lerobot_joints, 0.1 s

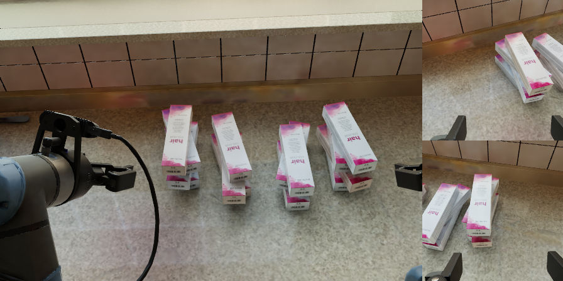R joints -81 -85 -138 -2 94 -3, 522 -337 206, 70 17 -69, 24 -97 0, 88. L joints -77 -87 -135 -8 69 25, 546 193 204, 67 -25 -70, -34 -94 0, 87. Camera 5 -3 897, 65 2 -76, -2 -100 -4
{"right_j1.pos": -80.6, "right_j2.pos": -85.4, "right_j3.pos": -138.0, "right_j4.pos": -2.1, "right_j5.pos": 94.1, "right_j6.pos": -3.5, "right_grip.pos": 100, "left_j1.pos": -77.1, "left_j2.pos": -87.5, "left_j3.pos": -135.0, "left_j4.pos": -8.0, "left_j5.pos": 68.5, "left_j6.pos": 24.6, "left_grip.pos": 99}

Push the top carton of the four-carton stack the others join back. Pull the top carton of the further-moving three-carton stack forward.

{"right_j1.pos": -80.6, "right_j2.pos": -85.8, "right_j3.pos": -138.1, "right_j4.pos": -1.5, "right_j5.pos": 94.1, "right_j6.pos": -3.4, "right_grip.pos": 100, "left_j1.pos": -77.1, "left_j2.pos": -87.5, "left_j3.pos": -135.0, "left_j4.pos": -7.9, "left_j5.pos": 68.5, "left_j6.pos": 24.6, "left_grip.pos": 99}
